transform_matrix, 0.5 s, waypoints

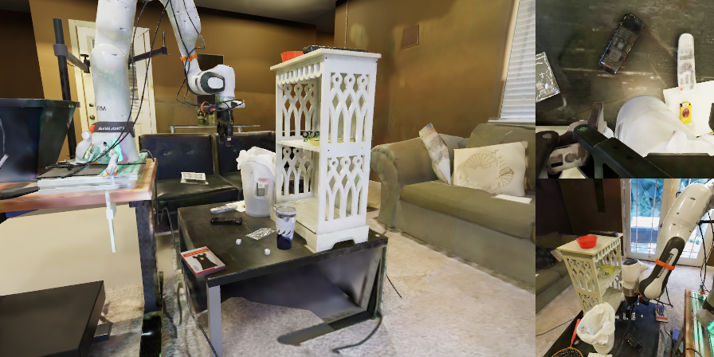R 418 172 385, -3 5 -100, -16 98 6, 83. Camera 184 -1166 517, 31 93 -21, 95 -32 0
matrix: -0.986 -0.164 -0.030 0.418 -0.166 0.985 0.053 0.172 0.021 0.057 -0.998 0.385; gripper: 0.083

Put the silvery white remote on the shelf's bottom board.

matrix: -0.968 -0.209 0.135 0.425 -0.200 0.977 0.080 0.262 -0.149 0.050 -0.988 0.196
